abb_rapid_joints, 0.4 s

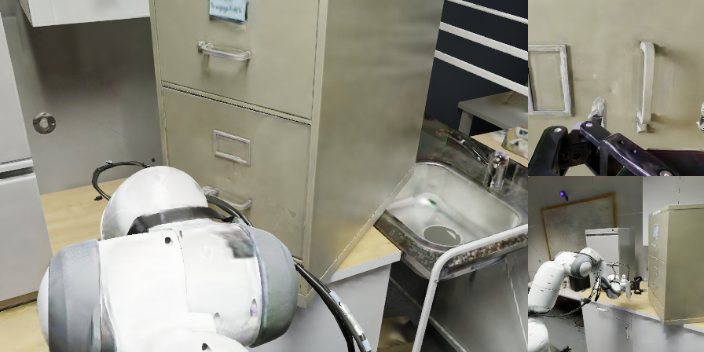R joints -16 29 14 -107 -124 113 50, 749 -234 222, 57 -82 0, 1 1 -100, 81. Camera -137 19 822, 80 -33 -50, -37 -93 2
MoveAbsJ [-16.4,28.5,13.5,-106.9,-123.6,112.9,49.7], vmax, fine, tool0;
g_MoveTo 81.1;

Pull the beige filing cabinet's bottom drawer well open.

MoveAbsJ [-16.7,29.4,13.2,-105.2,-124.7,114.5,48.5], vmax, fine, tool0;
